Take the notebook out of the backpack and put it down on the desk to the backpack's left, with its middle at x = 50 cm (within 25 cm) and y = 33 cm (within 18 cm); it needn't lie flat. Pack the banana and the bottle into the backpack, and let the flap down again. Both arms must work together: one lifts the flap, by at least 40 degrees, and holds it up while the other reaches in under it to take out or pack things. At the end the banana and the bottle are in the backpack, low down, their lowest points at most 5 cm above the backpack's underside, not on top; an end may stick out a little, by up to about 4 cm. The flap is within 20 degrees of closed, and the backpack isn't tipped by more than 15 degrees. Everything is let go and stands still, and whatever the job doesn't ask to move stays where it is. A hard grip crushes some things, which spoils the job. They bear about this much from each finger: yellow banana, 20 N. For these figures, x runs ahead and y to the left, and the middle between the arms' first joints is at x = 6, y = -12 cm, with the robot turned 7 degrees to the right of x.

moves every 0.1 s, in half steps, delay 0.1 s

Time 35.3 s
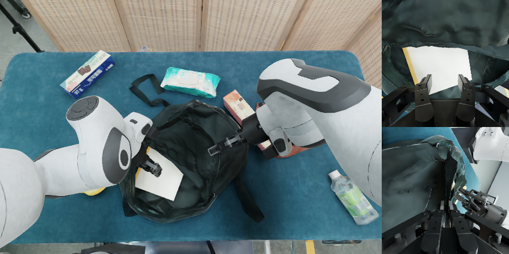C568 R516671299425562477450425458006e558547228 L471690289526595484582470451054e435544224

L506538464516476535516
L505542460520476538507
L502542462520474538500
L499544469519478530500
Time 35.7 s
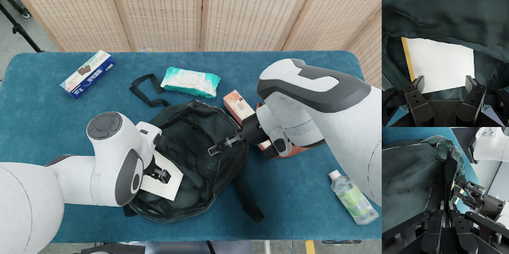C568 R516671299425562477450425458006e558547228 L473696284510599492590488459070e438544225

L499546480516480523500
L498554488512486514500
L499560494509490508500
L503558496506494501500
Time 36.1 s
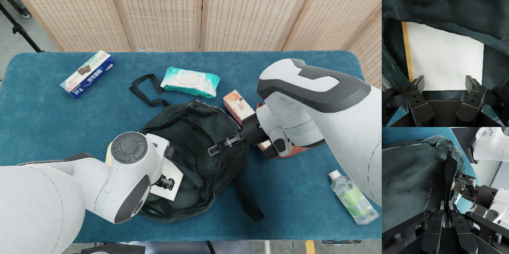C568 R516671299425562477450425458006e558547228 L472702282500600498593500464070e442545230

L505554497504496499500
L511538498
L512522502
L512512502
